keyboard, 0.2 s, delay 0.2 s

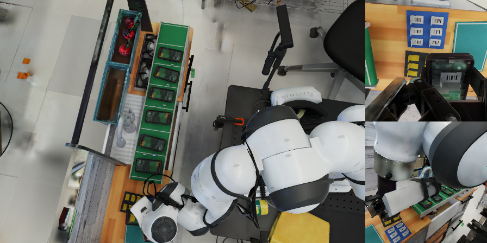R -133 1150 -84, -24 97 1, -6 0 -100, 59. Camera 1291, 0 97 25, 100 0 0

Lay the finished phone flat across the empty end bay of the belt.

> a1 w12 l1 x40
